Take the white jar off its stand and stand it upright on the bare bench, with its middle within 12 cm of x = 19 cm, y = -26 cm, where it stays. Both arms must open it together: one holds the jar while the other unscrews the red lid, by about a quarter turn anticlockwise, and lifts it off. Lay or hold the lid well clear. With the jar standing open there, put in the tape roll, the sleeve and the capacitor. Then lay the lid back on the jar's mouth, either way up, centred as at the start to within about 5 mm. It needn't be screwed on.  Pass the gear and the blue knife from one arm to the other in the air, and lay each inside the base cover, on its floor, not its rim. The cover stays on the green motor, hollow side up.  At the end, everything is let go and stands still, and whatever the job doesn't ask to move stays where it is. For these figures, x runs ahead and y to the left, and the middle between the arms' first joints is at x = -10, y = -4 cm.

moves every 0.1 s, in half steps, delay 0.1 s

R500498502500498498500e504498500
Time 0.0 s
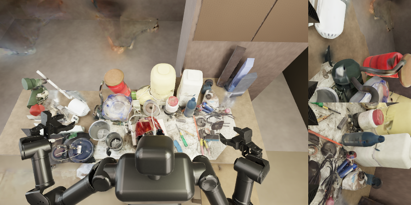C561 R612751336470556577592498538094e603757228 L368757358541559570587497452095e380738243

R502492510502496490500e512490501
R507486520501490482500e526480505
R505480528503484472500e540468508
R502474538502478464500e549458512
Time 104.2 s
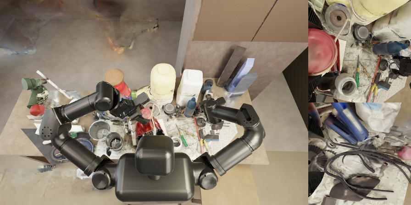C561 R600794376523597510536501407060e616683311 L492728349548585521540501408077e394682313

R477506477500480498500e504494492
R492502490500492500500e502498496
R498502496
hold
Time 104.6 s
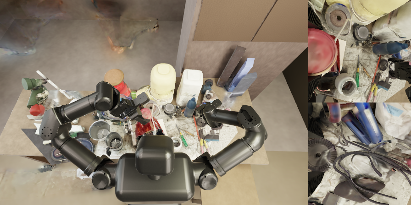C561 R596795372523597512548500412060e617681310 L492728349548585521540501408077e394682313

hold
hold
R500512500500500500533
R500524500500500500533
R500530498500500500524e473490525
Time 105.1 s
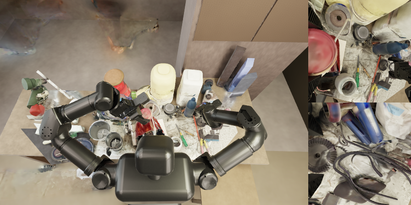C561 R596797372522597512548500412075e616682311 L492728349548585521540501408077e394682313

R500528500500500500509e467484530
R504526498
R504530496
R502524496
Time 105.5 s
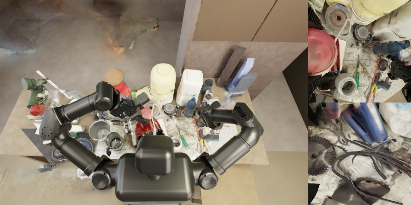C561 R596802372522597512548500412093e612681315 L492728349548585521540501408077e394682313

R500522500e473494523
R498526502e467494530
R502528498
R504528496
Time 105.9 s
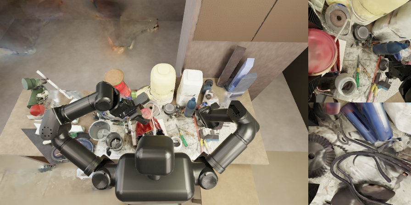C561 R596807372522597513548501412093e609681319 L492728349548585521540501408077e394682313

R500516500500500498476
R498504502500500498476
R496500502500498500480
R500500500500500500488
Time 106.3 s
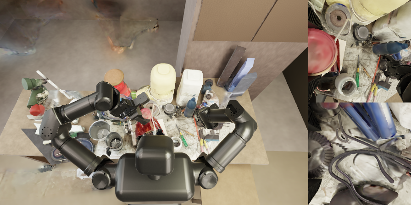C561 R596810372523597512548500412081e608683320 L492728349548585521540501408077e394682313

R500500500500500500488
R500500500500500500488
R500488500
R500476500
R498468502e492470492
R498468502e492468490
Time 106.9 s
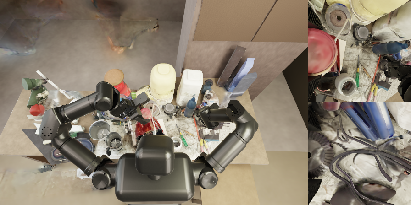C561 R596807371523597512548499412081e608681319 L492728349548585521540501408077e394682313

R500466504
R500468504
R500468502
R500476502
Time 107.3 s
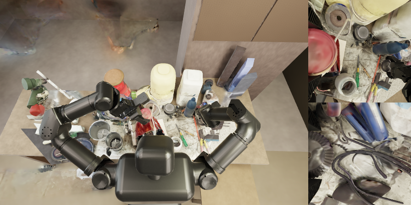C561 R596801371523597512548499412081e607676317 L492728349548585521540501408077e394682313

R500488502
hold
hold
hold
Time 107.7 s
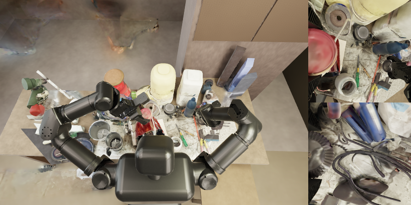C561 R596799371523597512548500412081e607675316 L492728349548585521540501408077e394682313

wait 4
L510504502e502502504
L538518500498500498490e519502521
L574538497e542502542
L602560487496502500490e565502559
L619578474494502502490e585506568
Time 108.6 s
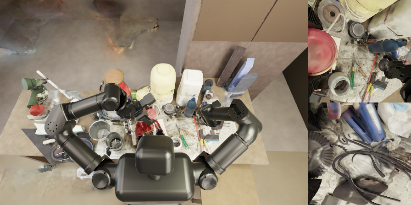C561 R596799371523597512548500412081e607675316 L503732349549584522540500409077e400682319

L624594460492498504490e601512571
L620606444490496506490e613520567
L605614431490494510490e619528558
L587612426493492514490e618534548
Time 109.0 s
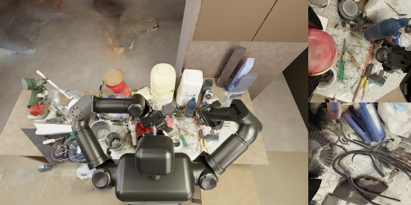C561 R596799371523597512548500412081e607675316 L528751342546586520543498410077e421684332

L564604423495494514490e610536535
L545588428495494514490e591532522
L525566443497494512490e571526513
L512540465498496508490e542518506
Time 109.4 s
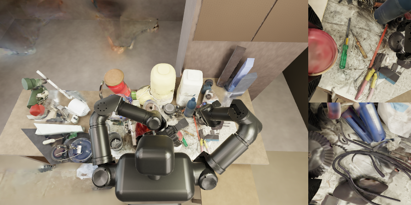C561 R596799371523597512548500412081e607675316 L541769328536591520549499413077e441690339

L503518484e516508503
L502504496
hold
hold
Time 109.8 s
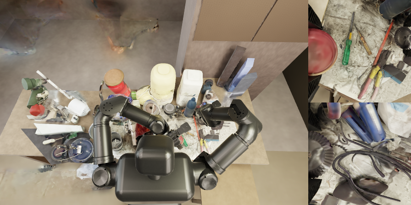C561 R596799371523597512548500412081e607675316 L542773324534592519550500413077e446693339

hold
L500532500
L500562500
L496556494
L496532494e496542506
L500520498e494540504
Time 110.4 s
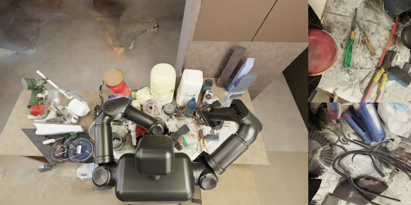C561 R596799371523597512548500412081e607675316 L542781325534592520550501413077e447698340

L500522498
L500520500
L500514500500500500519
L500506500500500500519e498514500
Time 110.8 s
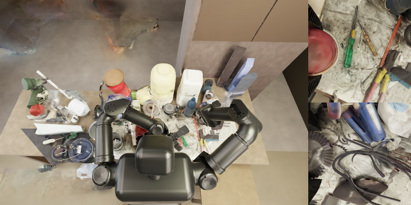C561 R596799371523597512548500412081e607675316 L542785325534592520550500413078e446703341

L498504500500500500516e496512500
L500500500498500500508
hold
hold
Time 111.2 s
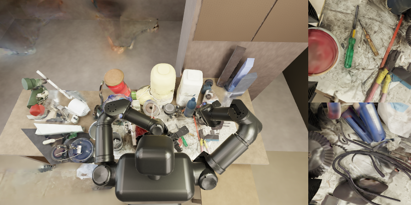C561 R596799371523597512548500412081e607675316 L542786325534592519550500413095e446704341

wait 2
L500474500
L500450500
L502436504
L502438502e492476496
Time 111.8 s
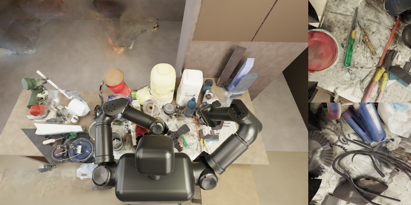C561 R596799371523597512548500412081e607675316 L542779324533592519550499413095e446701341

L502462502e494492498
L502486502
hold
hold
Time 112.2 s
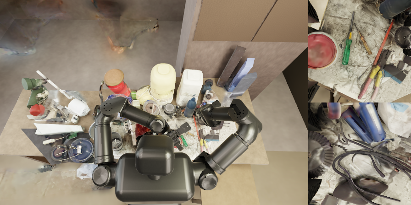C561 R596799371523597512548500412081e607675316 L542773324534592519549500413095e445699340

hold
Re502500498
R500500500500502502490e502500498
R500498500502506504490e502498496
R504496500502510504490e504496494
R506496500502512506490e506496492
R504496500502514508490e506496492
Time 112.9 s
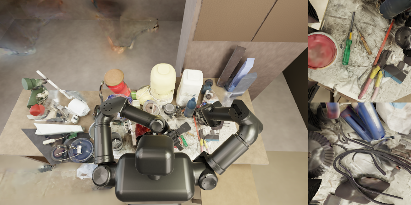C561 R596799371521597512544502410081e608674315 L542773324534592519549500413095e445699340

R506494500504518508490e508494490
R506492500506520510490e507494488
R508492500505524512490e509494486
R508492500505526512490e509494486
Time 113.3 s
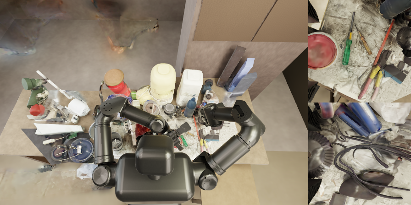C561 R597797371516598512531507405081e609673313 L542773324534592519549500413095e445699340

R508490504509528512490e511494483
R508488502509530514490e511492481
R508488500507532516490e513492479
R510486502509534516490e513494477
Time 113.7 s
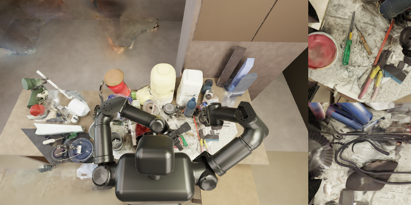C561 R597796371508599515509514401081e611672309 L542773324534592519549500413095e445699340

R512484503509536514490e513494477
R510484502509538516490e513494477
R510484502509540516490e515494475
R512482501509542516490e515496473
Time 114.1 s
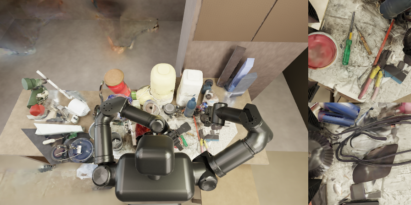C561 R599793371501598519480519404081e614671305 L542773324534592519549500413095e445699340

R510482502509542518490e515496473
R512482499509544518490e515498473
R512484497507546516490e515498473
R510484496505546516490e515500473
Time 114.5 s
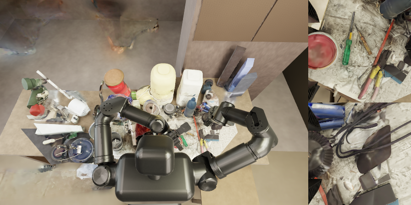C561 R600789370496597525448519417081e617670299 L542773324534592519549500413095e445699340

R506482494505546518490e517502471
R504482492503548520490e517502469
R501484488501548520490e515504471
R499484488499548518490e515504471
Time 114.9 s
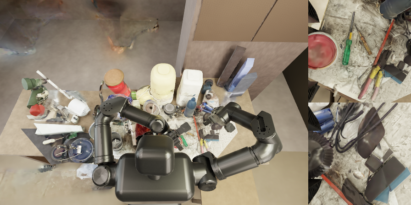C561 R601786368492595529421511440081e620670294 L542773324534592519549500413095e445699340

R493484484497548520490e515506471
R487482485497546522490e515506469
R483482481495544522490e515508471
R477480479491544522490e515510471
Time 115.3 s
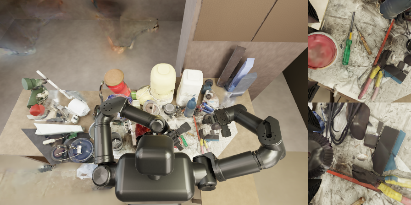C561 R598783364488595529404497471081e623672288 L542773324534592519549500413095e445699340

R469478477489542525490e515512473
R463476480487538527490e515514475
R459472480485536529490e513516475
R455468480485536529490e513516475
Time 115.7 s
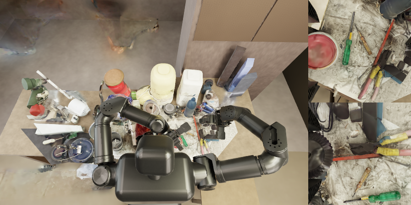C561 R591779358478594525403477502081e626674282 L542773324534592519549500413095e445699340

R449462480483532529490e513516475
R443456479481528531490e511518479
R441450483482526533490e511518479
R441444485482522535490e511518481
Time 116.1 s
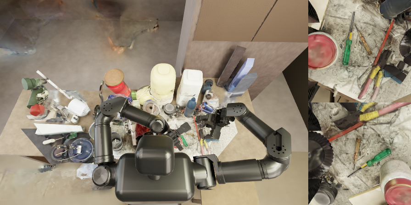C561 R579770354463591519413458528081e629678278 L542773324534592519549500413095e445699340

R439438483482520535490e511520481
R441432485482516535490e509520484
R439424485482512537490e509520486
R445418489484510537490e509522488
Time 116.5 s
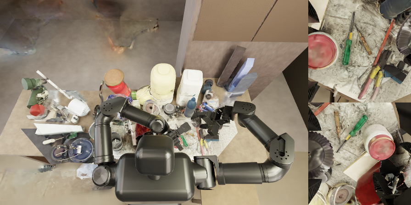C561 R566757350442581513431444546081e631682274 L542773324534592519549500413095e445699340

R451412490484508539490e507522488
R455408488486504539490e508520490
R461406490486502539490e508520492
R467402490488500537490e506520494
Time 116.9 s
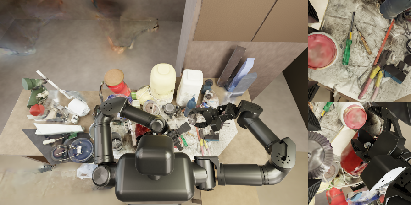C561 R556738347423563507451434556081e633686272 L542773324534592519549500413095e445699340

R475402489490500537490e506520494
R481400489490498537490e506520494
R487404489492496536490e506522498
R494404490494494536490e504520500
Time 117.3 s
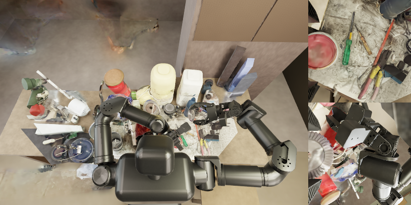C561 R551718344409541501468428562081e634690271 L542773324534592519549500413095e445699340

R502408490494494534490e504518500
R508410490496494532490e504518500
R512414489498494532490e504516500
R516420491499494530490e502516502
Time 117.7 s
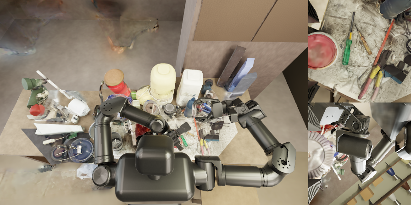C561 R552699342402518495483425564081e635694271 L542773324534592519549500413095e445699340

R520426491499492528490e502516504
R522430491499494528490e502514504
R524436491499494526490e502512502
R524442491499494524490e502512504
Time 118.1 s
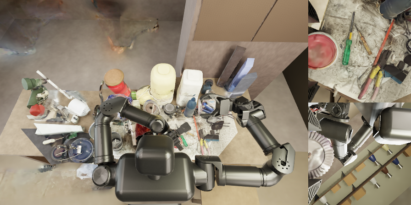C561 R556684340401498490495423564081e635697271 L542773324534592519549500413095e445699340

R524448493501494522490e502512504
R524454493501494520490e500510504
R522458495501496518490e500508504
R522464497501496516490e500506502
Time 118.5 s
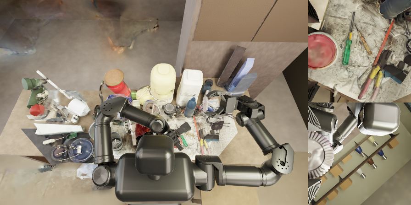C561 R560674338402483485503423564081e635699272 L542773324534592519549500413095e445699340

R520470497501498514490e500506504
R516476499501498512490e500506502
R514480497500498510490e500506502
R510486500500498508490e500504502
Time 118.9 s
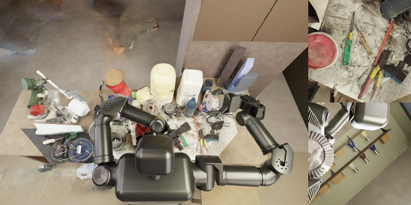C561 R564668337405475483509423564081e635700272 L542773324534592519549500413095e445699340

R506490500e500502502
R504494502e500500500
R504496502
R502498502
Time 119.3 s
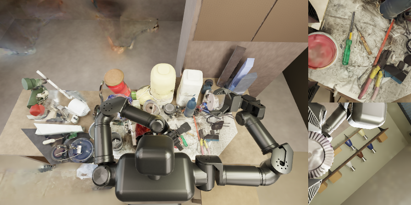C561 R564667337405473482510423563081e635700273 L542773324534592519549500413095e445699340

hold
hold
hold
hold
hold
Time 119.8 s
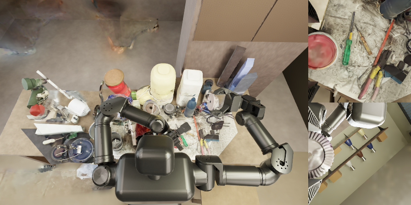C561 R565667337405473482510423564081e635700273 L542773324534592519549500413095e445699340

L510492502500500494500e494502500
L534466504495498480500e484502501
L564426509490498462500e472502499
L585384520489498446500e460504498
L592342530489498432500e450504496
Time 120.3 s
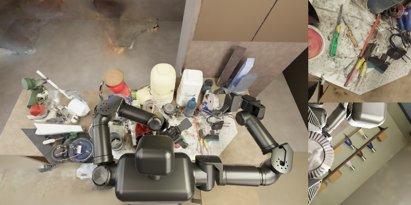C561 R565667337405473482510424564081e635700273 L552762326551585515549486414095e441699340

L582302538492500424500e444506493
L560272543498504422500e441506491
L532256543502508422500e441506487
L502256540508508426500e443504485
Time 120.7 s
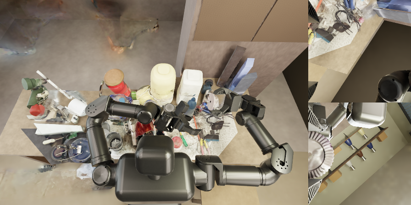C561 R565667337405473482510424564081e635700273 L567720333588546510530459414095e429700339

L475274531515508433500e447504484
L459308518517508445500e455504486
L458358508514506459500e467504488
L472416501509504476500e480504493
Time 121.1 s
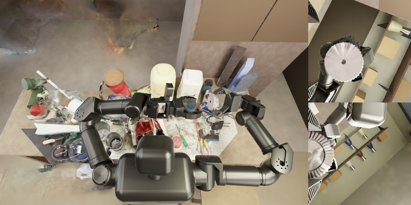C561 R565667337405473482510424564081e635700273 L562677339600502506506460409095e419701336

L488470497504502492500e492502496
L498494498
hold
hold
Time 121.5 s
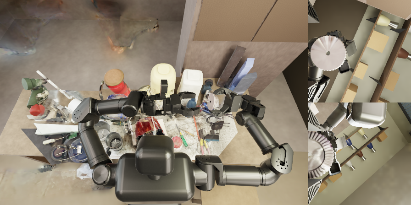C561 R565667337405473482510424564081e635700273 L559670339600495505502462408095e418701335

hold
L524496499
L542494498
L544496498
L536496502
L528496503
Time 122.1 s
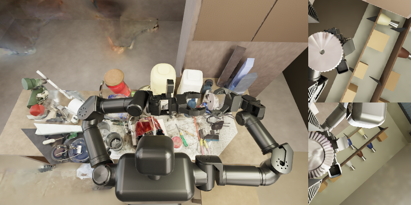C561 R565667337405473482510424564081e635700273 L567669339600495504502462408095e424700337

L518496501
L514498501
L516498501
L516500501
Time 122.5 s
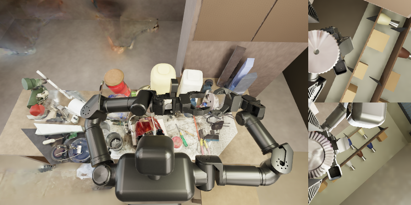C561 R565667337405473482510424564081e635700273 L570669339600495504502462408095e428699338

L512498501
L512498501
L512498499
L512500499
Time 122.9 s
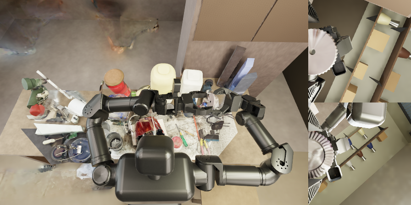C561 R565667337405473482510424564081e635700273 L573668339600495504502462408095e430699339

L508500502500500500473
L504500502500500500473e498488498
L500500500500500500477e496488498
L500500500502500500487
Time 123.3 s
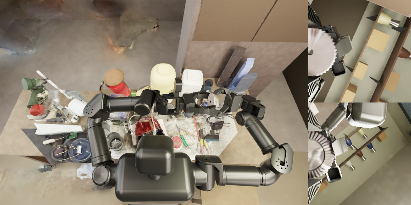C561 R565667337405473483510424564081e635700273 L574668339600495504502461408082e431698339

L500500500502500500487
L500500500500500500487
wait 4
R500500500500500500514
R500500500500500500514
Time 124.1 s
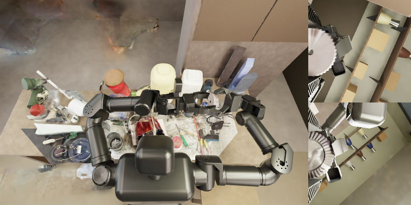C561 R565667337405473482510423564082e635700273 L574668339600495504502462408082e431697339

R500500500500500500512
R500502500500500500506 L498494498
L498494498
L500494498
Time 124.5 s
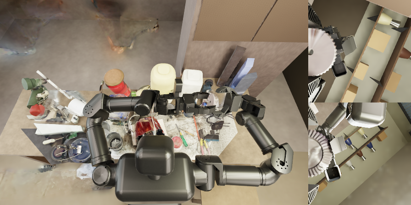C561 R565666337406472483511424564095e635700273 L574669339600496504502462408082e431697339

hold
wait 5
L474500501e476508495
L426502500e433522485
L414506498e423528480
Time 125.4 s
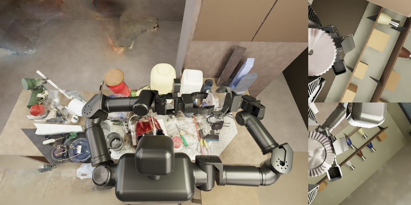C561 R565667337406472483511424564095e635700273 L570668339600495504502462408082e428698338

L454506496e457516488
L490506494
L500504498
L500504500
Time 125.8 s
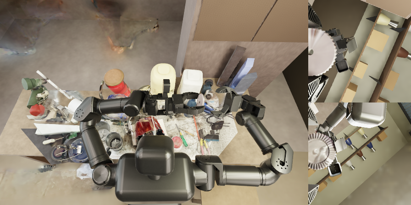C561 R565667337406472483511424564095e635700273 L562669339600495504502462408082e420701336

L500504500
L500504500
L500504500
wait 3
L500506500504500502490e498496498
L500522502510502506490e494490496
